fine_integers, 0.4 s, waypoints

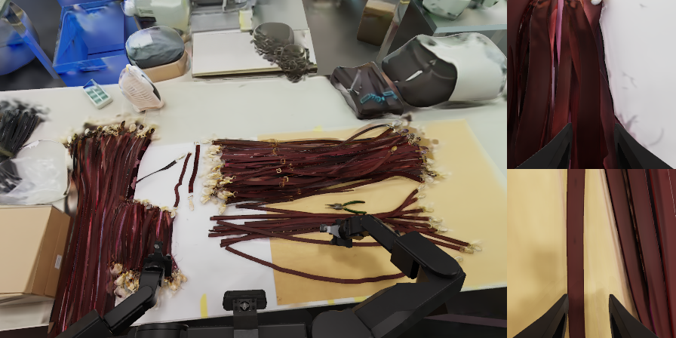R 374 -334 28, 7 34 -94, 99 -13 2, 35. L 322 340 41, 65 5 -75, -7 -99 -13, 36. Camera 20 -29 1245, 49 0 -87, -3 -100 -2
37369,-33387,2774,-21782,-19114,-4073,3497,32184,33998,4145,-28469,1699,-10566,3558

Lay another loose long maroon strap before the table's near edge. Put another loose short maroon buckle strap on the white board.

36467,-33468,1454,-21721,-19143,-3716,3630,32345,34192,3356,-28524,1614,-10428,3688
